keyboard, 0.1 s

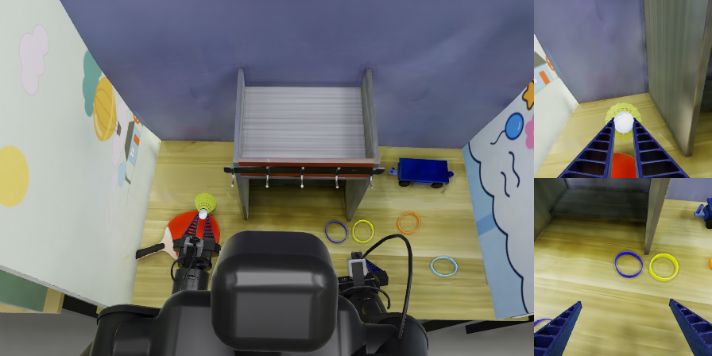R 194 1152 261, -12 59 80, 99 0 15, 103. L -191 1114 384, 9 4 99, 99 14 -10, 22. Camera 1255, -1 91 41, 100 2 0

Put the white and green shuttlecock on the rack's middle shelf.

L> d17 r8 s14 i3 e6 l1 x22
